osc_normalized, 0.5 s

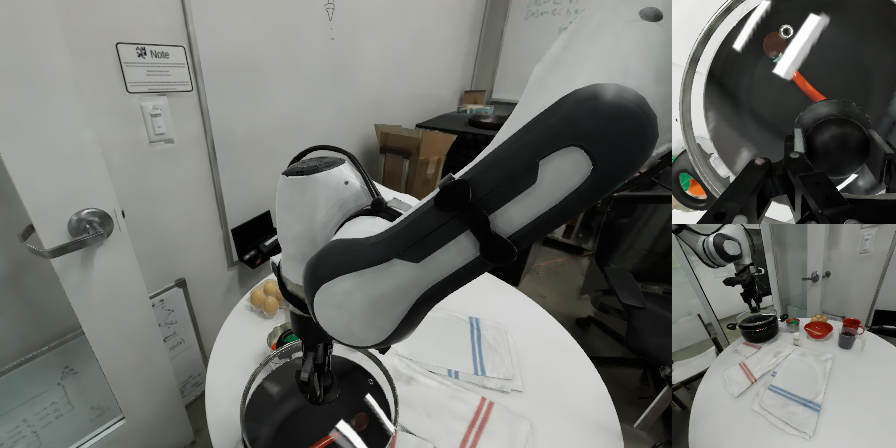R 666 267 189, -2 0 -100, -41 91 0, 47. Camera 449 519 631, 53 -71 -46, -80 -60 1

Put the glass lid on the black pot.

[0.008, 0.008, -0.100, -0.010, 0.026, 0.000, 0.83]
